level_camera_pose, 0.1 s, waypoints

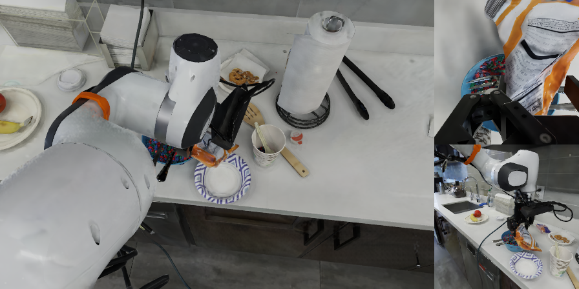R -64 728 385, -7 100 5, -37 2 -93, 67. Camera 873, -1 89 46, 100 1 0
R484682346493600505463502407067

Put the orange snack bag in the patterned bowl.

R486684334492600505465502407067
